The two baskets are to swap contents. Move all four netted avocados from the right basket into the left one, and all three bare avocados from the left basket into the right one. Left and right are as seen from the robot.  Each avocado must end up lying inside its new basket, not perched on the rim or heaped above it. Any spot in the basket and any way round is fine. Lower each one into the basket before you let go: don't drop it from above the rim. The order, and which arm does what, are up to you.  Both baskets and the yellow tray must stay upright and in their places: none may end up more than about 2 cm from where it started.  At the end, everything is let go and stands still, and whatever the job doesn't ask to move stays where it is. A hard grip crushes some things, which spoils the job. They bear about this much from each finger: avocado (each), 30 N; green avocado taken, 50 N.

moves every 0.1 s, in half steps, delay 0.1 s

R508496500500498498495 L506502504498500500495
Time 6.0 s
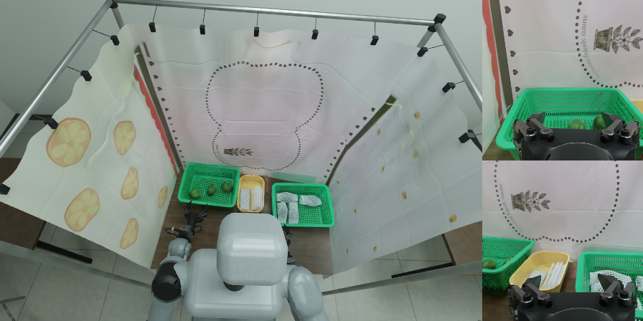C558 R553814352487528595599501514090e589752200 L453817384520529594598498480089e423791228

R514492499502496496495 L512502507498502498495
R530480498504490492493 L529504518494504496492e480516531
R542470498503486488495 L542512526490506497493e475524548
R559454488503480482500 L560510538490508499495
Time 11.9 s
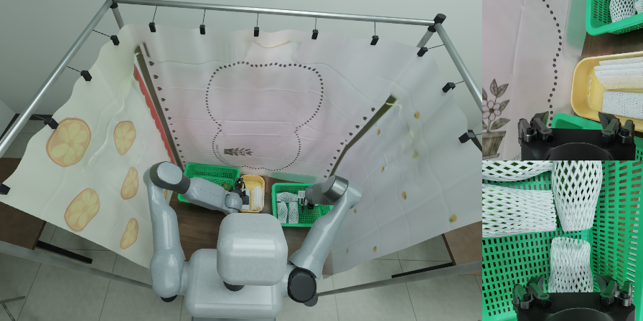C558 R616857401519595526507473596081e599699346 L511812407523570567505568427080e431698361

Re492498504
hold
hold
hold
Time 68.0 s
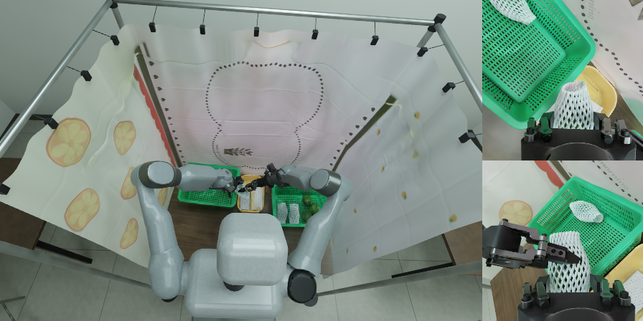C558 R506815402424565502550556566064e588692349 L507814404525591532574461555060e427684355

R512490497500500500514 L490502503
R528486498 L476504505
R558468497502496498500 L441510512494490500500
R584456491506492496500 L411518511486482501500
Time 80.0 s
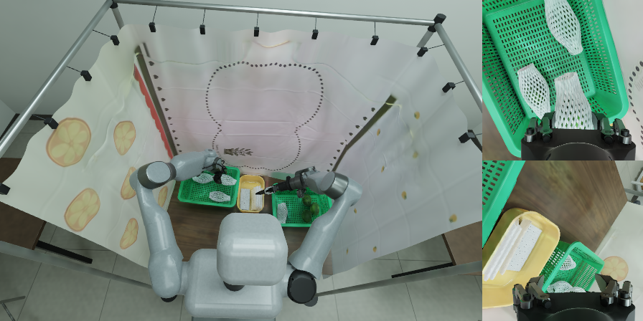C558 R535813394423563505442433453081e595688343 L484824421517598510538484591056e422698359

R614524429492556474500e522426429 L472598534472452498500
R614530427492556472500 L489604515482474497500
R612530425490554473500 L493600510496492500500
R608532427491548477500 L500574504e508568506
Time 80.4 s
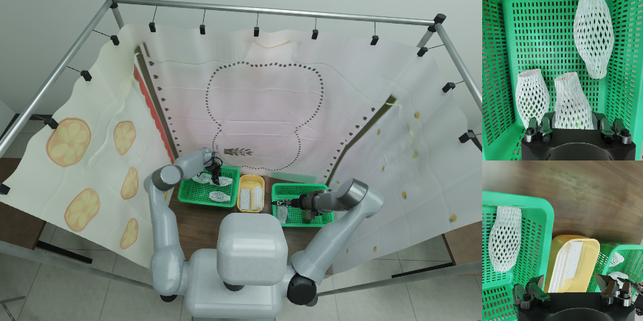C558 R559820381445578529417446486081e601675329 L479844427517598499513499599056e427717364

R606536432493544478500 L502554500e502554502
R587542445495532486500 L502536502
R566546456496518492500 L500530502
R537542478498508496500 L504514502
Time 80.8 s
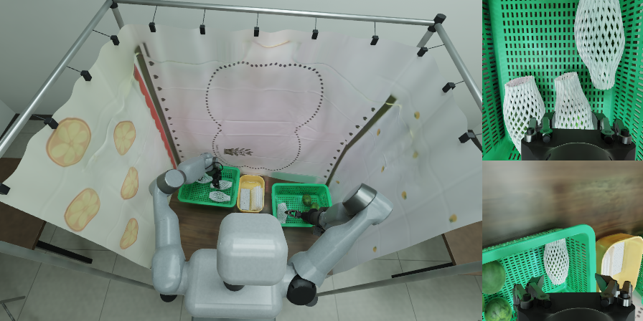C558 R578827369465585539410458511081e604672323 L478855427517599499512499599056e428727365

R514536495 L504502500
R502520504
R504510502
R504504500
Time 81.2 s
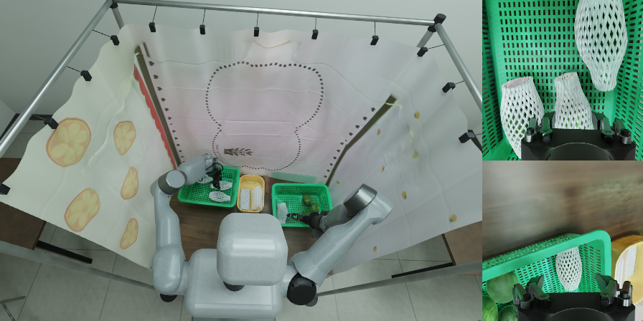C558 R581833368466586539410459513081e606676325 L479856427517599499512499599056e429729365

R504502500
R504502500
R504502502
R504502500
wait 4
R496510506 L500500500498500500514
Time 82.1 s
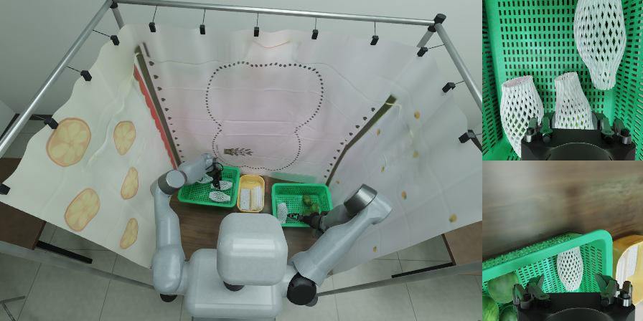C558 R581833368466586539410459513081e607677326 L479856427517599499513499599056e429728365

R493520512 L500500500498500500513
R483542525500494500500 L496486504500498500509
R478562533500490500500 L494474500
R472574534500494500500 L486438501
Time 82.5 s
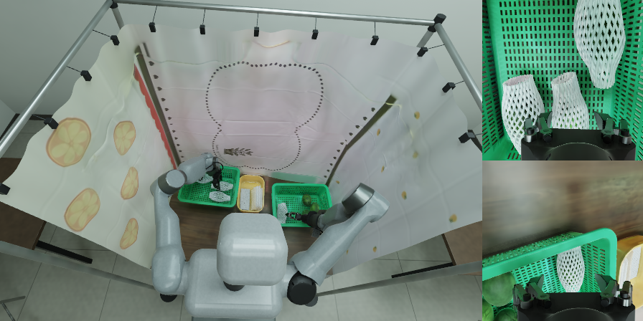C558 R580839372466586538409459511081e607682329 L479854427517598498512500599067e428727365

R470576532 L482410499e457442489
R475558520 L482394503e453436483
R483540513 L486394501
R489528511 L488424499
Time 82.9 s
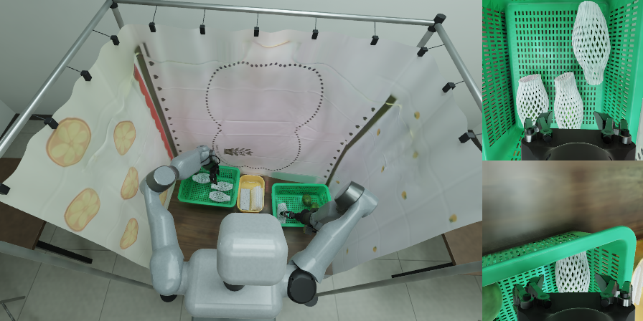C558 R575851377465586538409459509081e608695337 L475836428517599498512500599067e421717363

R489524511 L490452499
R490520509 L494484492
R490518507 L496496494
R494510504 L496502496
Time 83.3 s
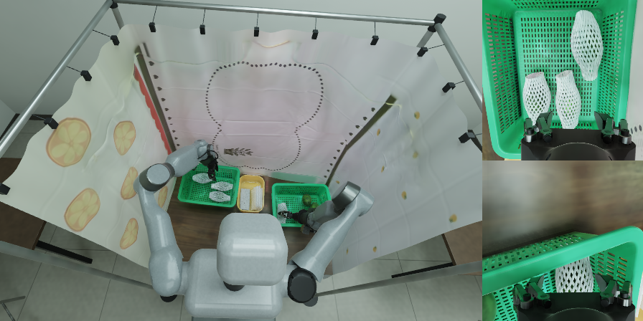C558 R573856379465586538409459510081e608699339 L474827428517598499512499599067e418710361

R496504502 L496502496
R498500504 L496502498
R498500504 L496502498
L496502498
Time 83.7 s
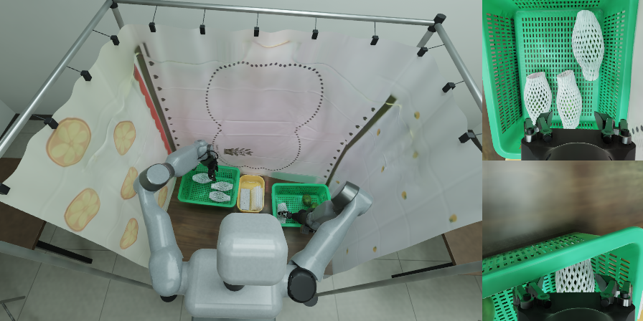C558 R573857379465586538409459509081e607700340 L474827428517598498512499599067e418710361

hold
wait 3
R498500500500498500495 L498502500500500500511
R498500500500498500495 L498502500500500500511
R500500500500500500492 L500502500500500500508
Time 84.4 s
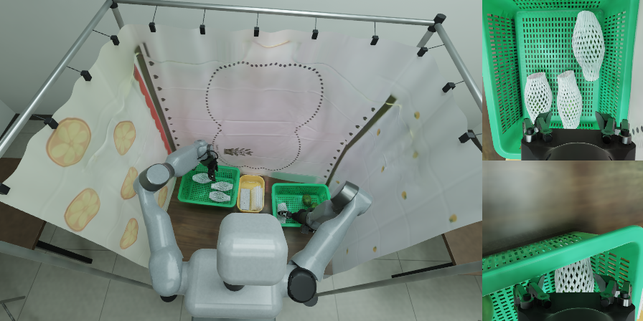C558 R573857380465586538409459509079e607700340 L474827428517598498512500599073e418710361

R500500498500500500492
R500500498500500500492
R500500498500500500492
R500500498500500500492
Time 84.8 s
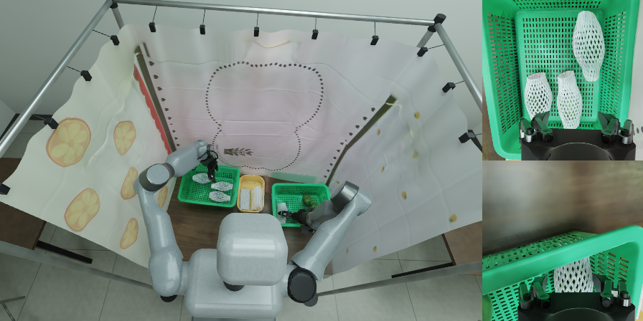C558 R572857380465586538409459509069e607700340 L474827428517598498512500599078e418710361

R502500500500500500492
R502500500500500500492
R502500500500500500492
R502500500500500500492
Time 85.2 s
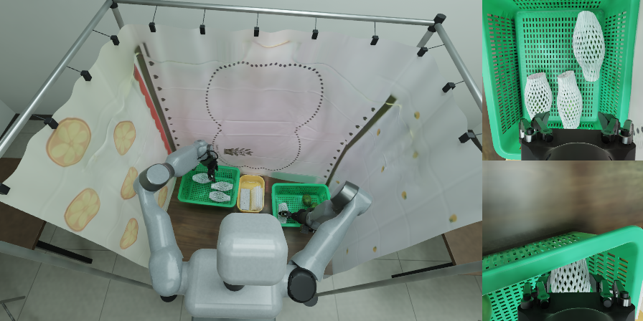C558 R572857380465586538409459509059e607700340 L474827428517598498512500599078e418710361

R502500500500500500492
R502500500500500500495
R502500500500500500495
R500500500498500500506 L512496495498494498500
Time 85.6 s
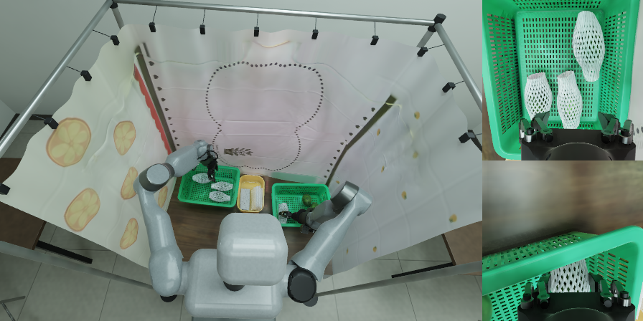C558 R572857380465586538409459509057e607700340 L474827428517598498512500599078e418710361

L521494489496488498500
R500486500 L545488477488474495500
R498472500 L566482470481460491500
R496434502 L574480468475448489500
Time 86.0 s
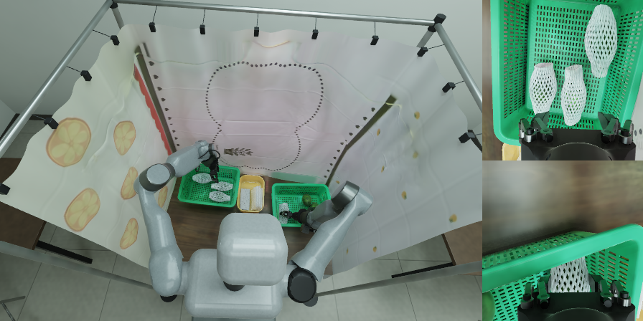C558 R573856379465586537409459509057e607698339 L479826425520598495496506600078e418711361

R492402504 L574480466471438488500
R487380513503494510500 L570482470471436488500
R481372517503490520500 L564482470471436488500e514480501
R468392530503490524500 L562482468469434488500e542438504
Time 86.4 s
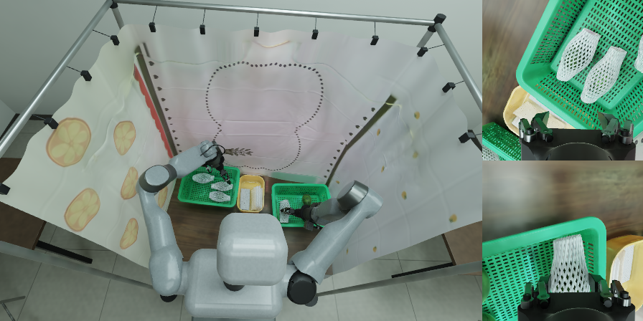C558 R571837378459585534411455507057e606685332 L493822419533594487454528584078e419713362

R448414539504488526500e497474480 L552484471468430494500e554422501
R421450549502484534500e503520516 L550486469466426494500e540438498
R403478558500480538500 L554486465463422492500e520454495
R387504559498478542500 L562484458461420490500e506466492
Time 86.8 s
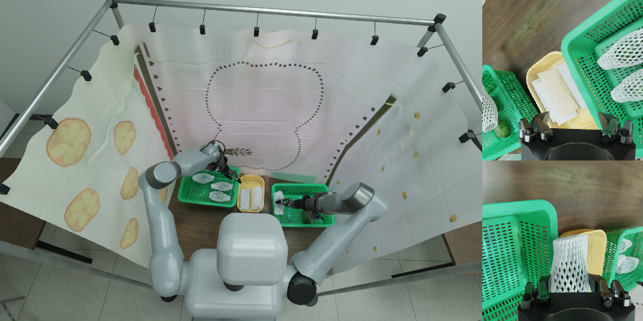C558 R558823385438573529423436499057e606682330 L505819416546588487426546549078e425704362

R375516561499478546500 L569484454461420488500
R375508557496480540500 L571484450463430490500
R381500549498482532500 L567486448467442492500
R402470534501490518500 L550490459482470497500e488504497
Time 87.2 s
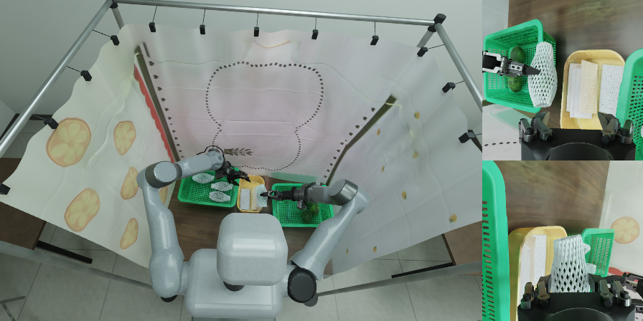C558 R535823396416552517446416491057e604700342 L517816410558581494419558494078e426699361

R425454516498496508500e459476520 L534490472492486498500e480516499
R446448507e467462510 L527486486496492494500
R462458504 L514492491
R480478499 L504496498
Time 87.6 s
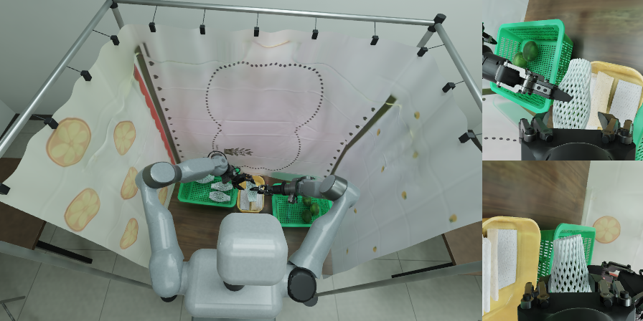C558 R522816400413547515451413490057e598701347 L522815405560580496421558481078e424700360

R490488501 L506496498
R494494500 L506494498
R494494502 L506494498
R494492502 L504496500
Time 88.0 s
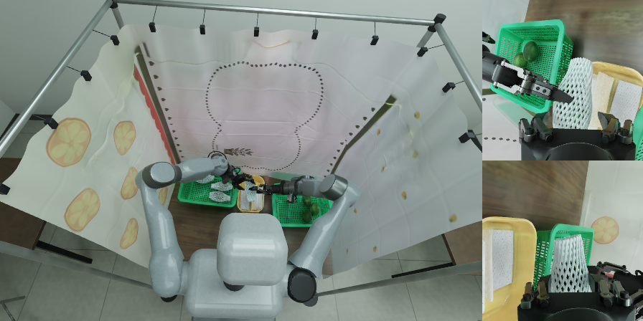C558 R521815400413547514451413490057e597699347 L523815405560580496421558481078e424700360

R494494502
R494496500
R496498500
hold
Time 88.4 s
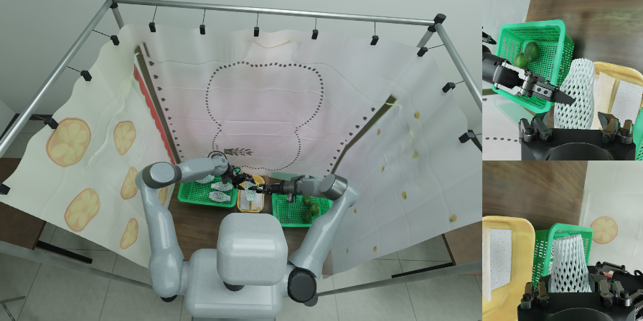C558 R520814400413547514452413489057e597699347 L523815405560580496421558481078e424700360

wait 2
L500500500500500500495
L500500500500500500495
L500500500500500500492
L500500500500500500492
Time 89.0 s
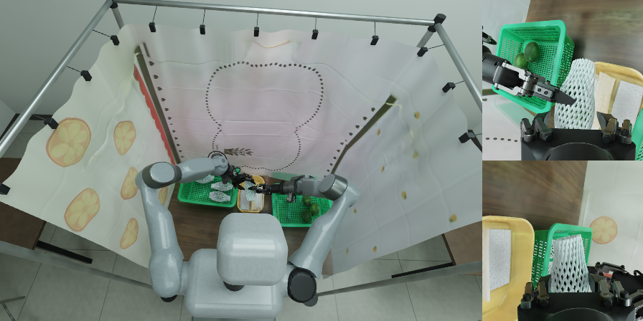C558 R520814400413547514452413489057e597699347 L523815405560580496421558481074e424700360

L500500500500500500492
L500500500500500500492
L500500500500500500492
L500500500500500500492
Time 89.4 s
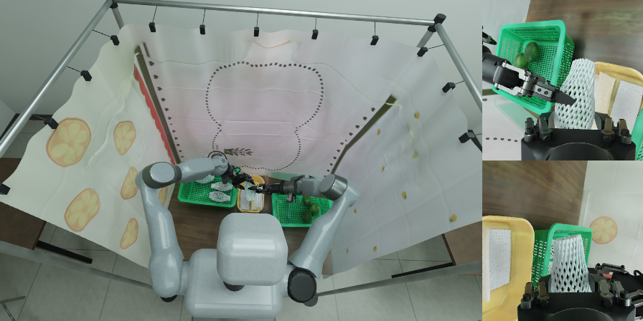C558 R520814400413547514452413489057e597699347 L523815405560580496421558481064e424700360

L500500500500500500492
L502500500500500500492
L502498500500500500492
L502498500500500500495e494506500
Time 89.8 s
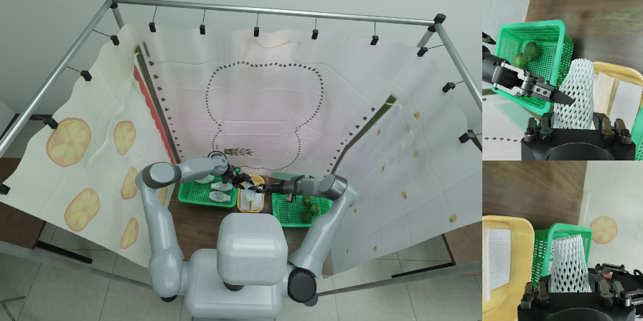C558 R520814400413547514452413489057e597699347 L523815405560580496421558481058e424700360

R500500500500500500522 L502500500500500500495
R502500500502500498522 L502500500500500500506
R512496497500500498516 L486498505
R520490495 L470498508
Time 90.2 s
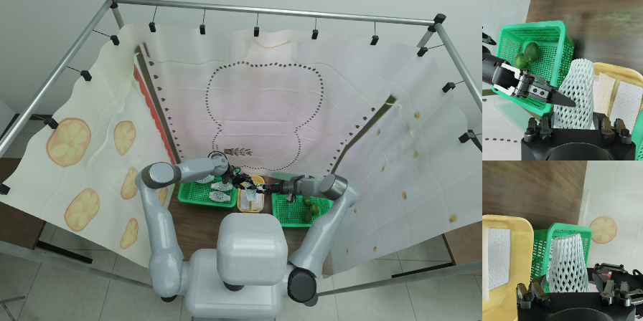C558 R520814400413547514452413489076e597698346 L523815405560580495421558481058e423701360

R544480493 L441498518512516505500
R564470490 L417500521523530513500e459496484
R576464494 L411498525533542524500e467486484
R576462494 L419494525542554528500
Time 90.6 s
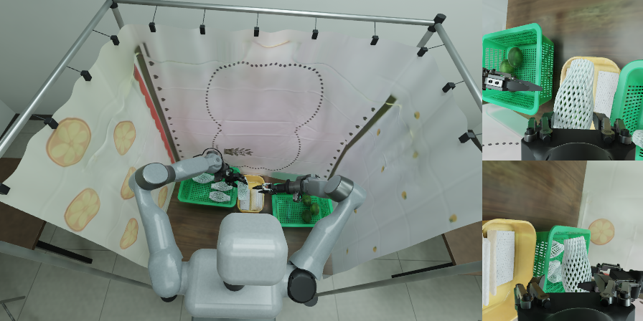C558 R529809398413547513452413489078e600695343 L510815408553585496415553502058e418699358

R556472497e513480479 L433490520542558530500
R540484500e503486490 L431494518540556534500
R520494499 L429498514540556538500
R508500502 L429502512540556540500e527440484
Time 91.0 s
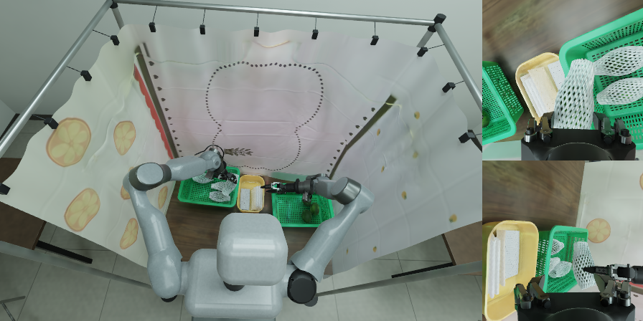C558 R538804397413547514452413489078e603691339 L496813413532595506418524552058e417693355

R504500502 L428506510538556540500e539436484
R504502502 L421506513537556544500
R504502502 L411510511533556546500
L409512511531558546500
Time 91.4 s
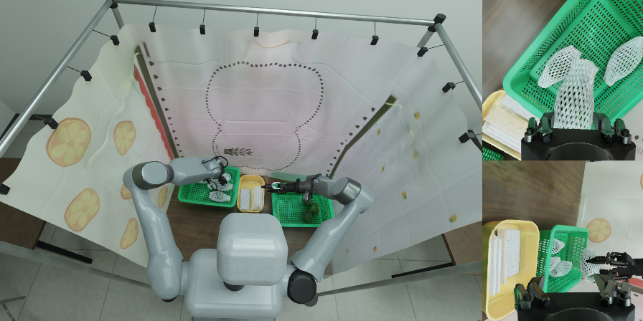C558 R538804397413547514452413489078e603691339 L481814416508596525447483583058e422682352

L392522510523558547500
L376530511515556547500
L384546511502542534500
L400560510491530525500
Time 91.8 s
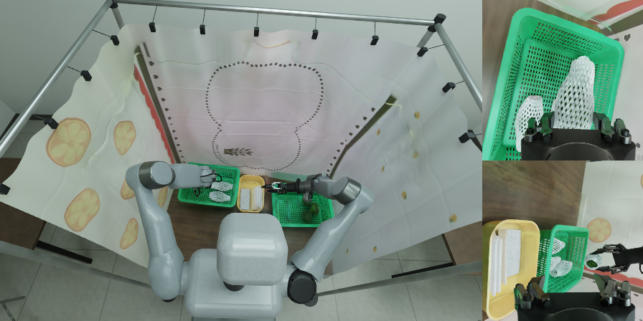C558 R539804397413547514451413489078e603691339 L460819418492592539494461592058e427679351

L427590512485520517500e490568537
L449614513483514511500e489596547
L477616509490504505500
L493602512
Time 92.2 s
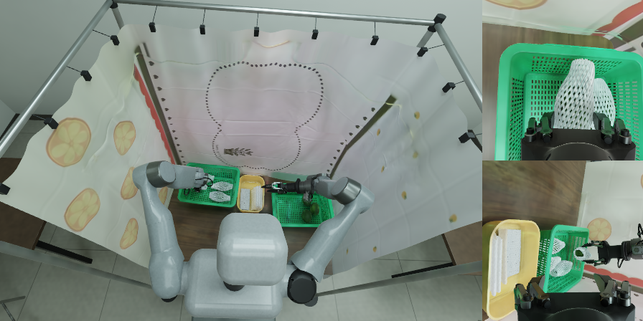C558 R539804397413547514451413489078e603691339 L446839419487595530512472595058e427691357

L498576508e487574521
L502554506e479558511
L500538508
L496532508
